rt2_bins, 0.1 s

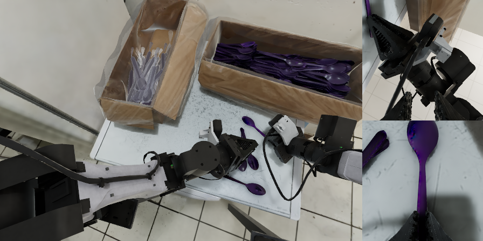R 324 -209 14, 37 50 -79, 80 -60 -1, 8. L 250 -122 149, 51 -81 -30, 40 -9 91, 23. Camera 131 -10 613, 31 18 -93, 22 -97 -11

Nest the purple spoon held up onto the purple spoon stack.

0 125 128 137 131 130 126 255 128 128 128 128 128 128 194
